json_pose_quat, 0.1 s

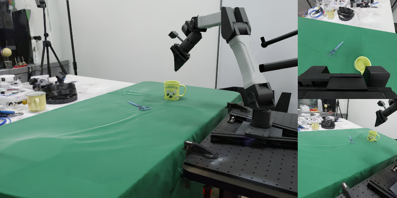R 437 -255 183, 65 16 -75, 23 -97 -1, 38. Camera -94 948 383, 49 -83 -26, -86 -50 0
{"arm": {"position": [0.437, -0.255, 0.183], "rotation": [0.046, -0.928, -0.108, -0.353], "gripper": 0.038}}

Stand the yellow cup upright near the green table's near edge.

{"arm": {"position": [0.456, -0.293, 0.150], "rotation": [0.059, -0.922, -0.160, -0.347], "gripper": 0.040}}
